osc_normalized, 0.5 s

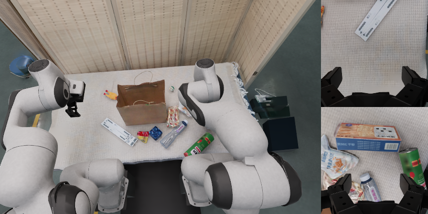R 347 -278 252, -5 -13 -99, -93 -36 10, 70. L 329 360 334, 3 -1 -100, -100 0 -3, 85. Camera -122 -35 1132, 47 -2 -88, -6 -100 -1

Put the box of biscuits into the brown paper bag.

[0.013, -0.023, -0.086, -0.076, 0.061, 0.320, -0.65, -0.011, 0.278, 0.047, 0.000, -0.004, -0.003, -1.00]
